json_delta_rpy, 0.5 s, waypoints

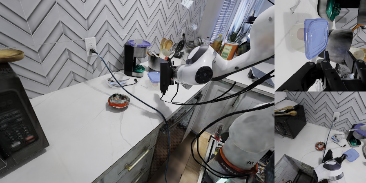R 459 -211 162, 70 -58 -41, 32 -26 91, 35. Camera 163 511 504, 47 -69 -55, -80 -60 7

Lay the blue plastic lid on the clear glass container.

{"arm": {"position": {"x": -3.9, "y": 0.1, "z": 2.6}, "rotation": {"roll": -0.4, "pitch": 0.1, "yaw": -0.2}}}
